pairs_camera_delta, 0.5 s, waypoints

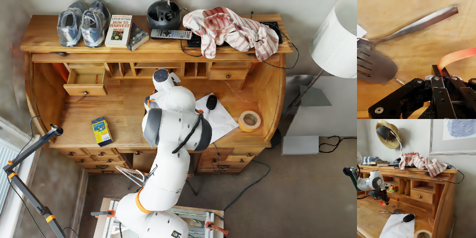R -69 -132 1359, 2 18 98, -99 -10 4, 6. Camera 1218, 0 -45 -89

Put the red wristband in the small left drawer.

position x=-3 y=+12 z=-17 rotation rx=-2.0 ry=+0.2 rz=+0.7 grip=-6
